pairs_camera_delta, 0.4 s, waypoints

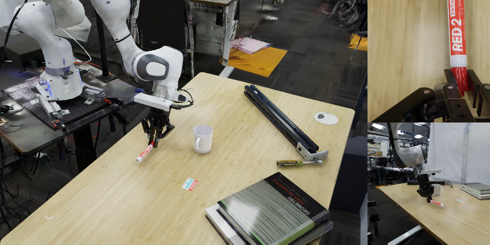R -112 76 1257, -22 96 17, -89 -27 36, 17. Camera 792, 0 -83 -56

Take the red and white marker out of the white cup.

position x=+13 y=+5 z=-2 rotation rx=+0.5 ry=+0.5 rz=-1.5 grip=-17
